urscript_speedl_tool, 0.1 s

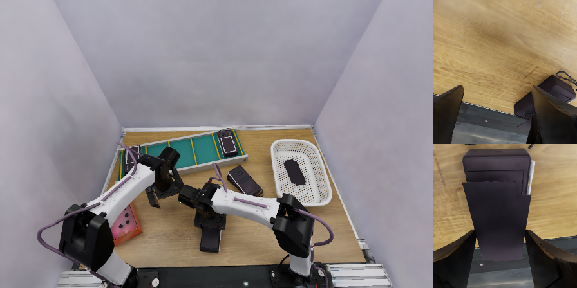R -25 808 236, 5 99 15, 99 -4 -10, 62. L -193 771 328, -8 99 13, 89 1 46, 86. Camera 887, 0 78 62, 100 1 0

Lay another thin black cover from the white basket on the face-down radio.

speedl(in_tool([-0.002, -0.001, 0.047, 0.00, 0.00, 0.00]), a=5) # right
rq_move(110) # right
speedl(in_tool([0.000, 0.000, 0.000, 0.00, 0.00, 0.00]), a=5) # left
rq_move(0) # left
